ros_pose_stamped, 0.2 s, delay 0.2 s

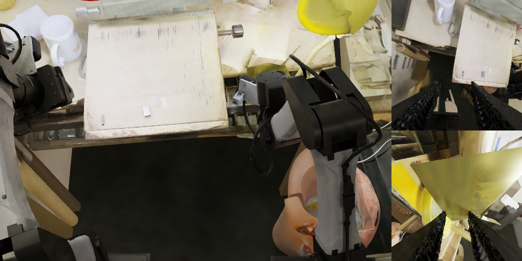R 486 -176 -18, 86 -23 -45, 45 -6 89, 42. L 273 288 235, 46 -11 -88, 26 -93 26, 59. Camera -114 7 854, 46 3 -89, 2 -100 -2
right_pose: {position: {x: 0.4857, y: -0.1755, z: -0.0182}, orientation: {x: 0.658, y: 0.540, z: 0.308, w: 0.425}}
right_gripper: {position: 0.0419}
left_pose: {position: {x: 0.2728, y: 0.2879, z: 0.2346}, orientation: {x: 0.956, y: 0.160, z: 0.224, w: 0.096}}
left_gripper: {position: 0.0586}

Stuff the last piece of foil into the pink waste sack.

right_pose: {position: {x: 0.4984, y: -0.1722, z: 0.0025}, orientation: {x: 0.650, y: 0.515, z: 0.341, w: 0.442}}
right_gripper: {position: 0.0420}
left_pose: {position: {x: 0.2728, y: 0.2879, z: 0.2346}, orientation: {x: 0.957, y: 0.160, z: 0.224, w: 0.095}}
left_gripper: {position: 0.0596}
